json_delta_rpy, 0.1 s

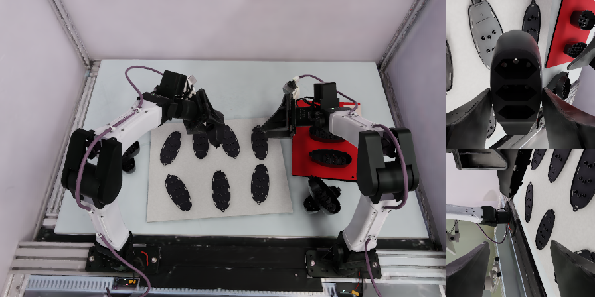R 353 -94 151, 8 97 -23, 26 -25 -93, 68. L 381 66 132, 35 -63 -69, 8 -72 69, 53. Camera -160 21 945, 49 1 -87, 2 -100 0

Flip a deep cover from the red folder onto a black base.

{"right": {"position": {"x": 2.7, "y": -12.8, "z": -0.5}, "rotation": {"roll": -3.1, "pitch": -3.2, "yaw": 3.3}}, "left": {"position": {"x": 4.0, "y": 7.0, "z": -2.8}, "rotation": {"roll": 7.4, "pitch": -0.2, "yaw": 0.0}, "grip": 0.14}}
